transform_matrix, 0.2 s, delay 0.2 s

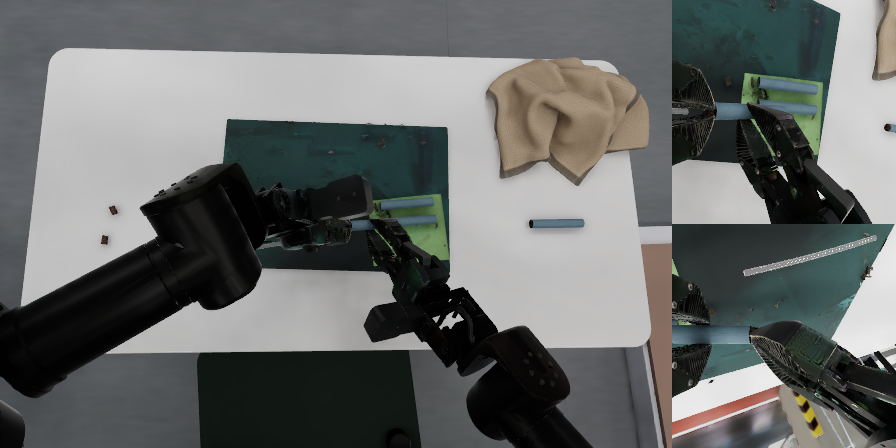R 427 -154 84, 77 37 -52, 63 -29 72, 17. L 429 -100 111, 3 -51 -86, -100 -6 0, 5. Camera 308 -34 850, 17 -7 -98, -10 -99 5
right matrix: -0.115 0.627 0.770 0.427 0.883 -0.291 0.368 -0.154 0.455 0.723 -0.521 0.084; gripper: 0.017
left matrix: 0.048 -0.998 0.030 0.429 -0.859 -0.057 -0.509 -0.100 0.510 -0.002 -0.860 0.111; gripper: 0.005

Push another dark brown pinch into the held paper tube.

right matrix: -0.117 0.627 0.770 0.427 0.882 -0.291 0.370 -0.154 0.456 0.723 -0.520 0.084; gripper: 0.011
left gripper: 0.022
